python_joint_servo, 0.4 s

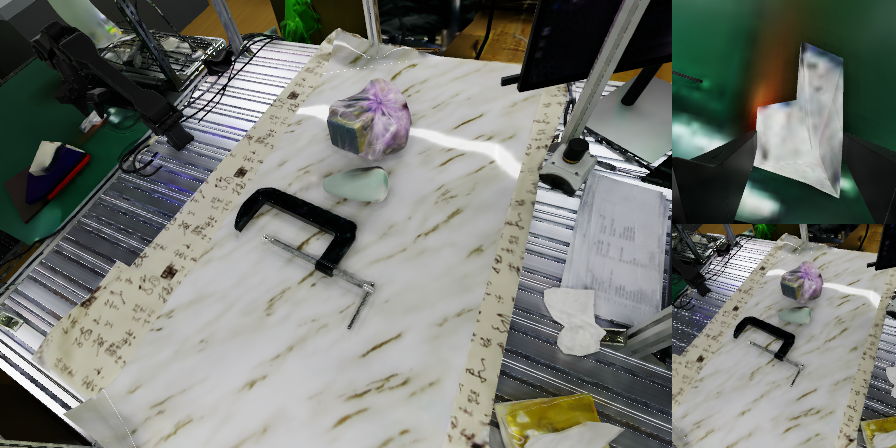R joints 8 150 127 -75 -17 -111, 452 115 -25, -18 27 -95, 88 47 -3, 57. Camera -968 161 686, 48 -28 -83, -71 -68 -18
arm.servo_j([0.143, 2.611, 2.213, -1.317, -0.293, -1.934])
arm.gripper.move(0.057)

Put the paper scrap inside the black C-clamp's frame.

arm.servo_j([0.143, 2.605, 2.234, -1.344, -0.293, -1.934])
arm.gripper.move(0.052)
